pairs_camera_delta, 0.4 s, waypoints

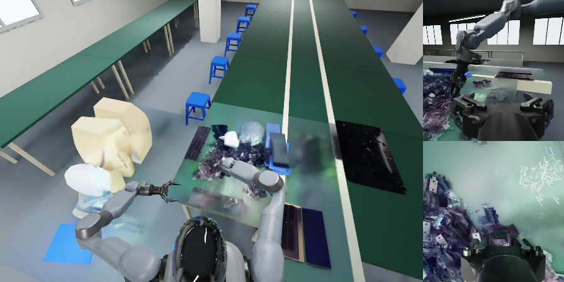R 97 255 1412, -5 34 94, -65 70 -29, 36. L -205 334 1159, 99 10 12, -1 77 -64, 103. Camera 1284, -2 -64 -77

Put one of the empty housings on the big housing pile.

R: position x=+0 y=+0 z=+0 rotation rx=+0.0 ry=-0.1 rz=+0.0 grip=+15 | L: position x=+0 y=+0 z=+0 rotation rx=+0.1 ry=+0.0 rz=+0.0
